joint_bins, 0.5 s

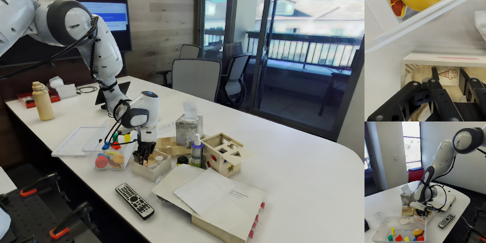R joints 5 56 2 -104 18 156 70, 581 90 30, -8 16 -98, 99 15 -5, 30. Camera 41 -599 649, 69 58 -43, 64 -77 -1

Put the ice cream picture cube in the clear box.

128 103 126 109 126 122 127 0
